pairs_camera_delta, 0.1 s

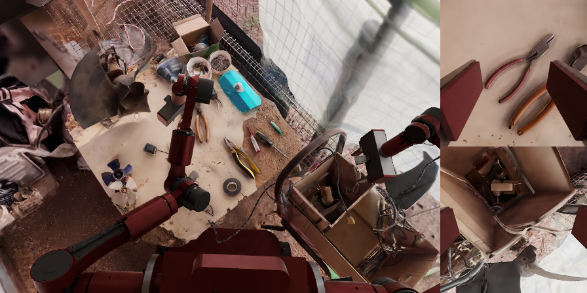R 492 75 1075, -13 39 91, -2 -92 39, 92. L -163 -126 1141, -17 18 97, 64 -73 25, 51. Camera 1106, 2 -40 -92

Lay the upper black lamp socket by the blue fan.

R: position x=+0 y=+0 z=+0 rotation rx=-0.1 ry=+0.0 rz=+0.0 | L: position x=+51 y=-44 z=+13 rotation rx=+10.4 ry=+3.1 rz=+8.7 grip=+1
